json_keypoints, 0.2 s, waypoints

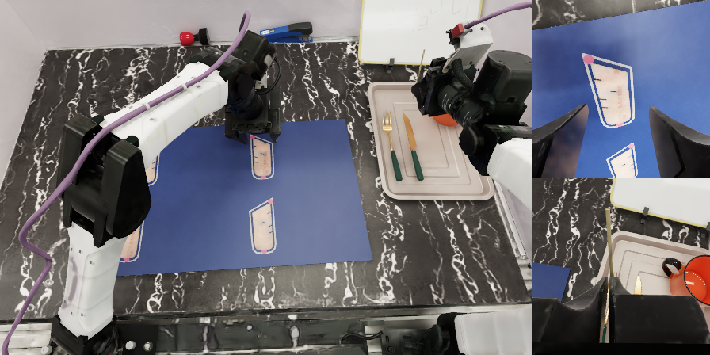R 468 -292 175, 91 20 -35, 22 -98 1, 3. L 422 25 63, 30 -22 -93, -5 -98 21, 59. Camera 2 -1 702, 44 2 -90, 2 -100 -1
{"right": {"points": [358.5, -316.3, 216.4, 465.7, -280.6, 174.6, 470.8, -302.9, 174.7]}, "left": {"points": [385.6, 50.6, 174.8, 420.1, -14.0, 71.8, 424.0, 63.5, 55.1]}}

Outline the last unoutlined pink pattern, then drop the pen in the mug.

{"right": {"points": [375.9, -337.6, 206.5, 484.5, -323.1, 156.6, 485.2, -343.1, 156.2]}, "left": {"points": [375.2, 30.7, 178.0, 422.3, -14.9, 69.8, 420.2, 65.2, 64.8]}}
